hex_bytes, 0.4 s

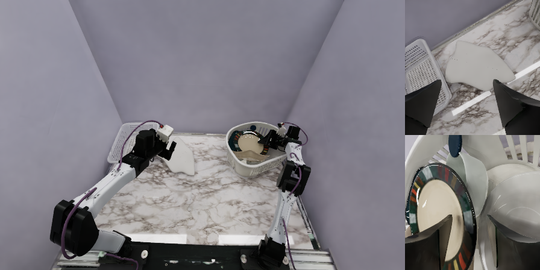R 409 783 720, -49 46 74, 79 59 17, 59. L -173 630 555, 35 36 86, 87 22 -45, 89. Camera 902, 1 71 71, 100 -2 0

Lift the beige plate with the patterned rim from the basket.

7FB7FC7F980080080063A800800800800800800087
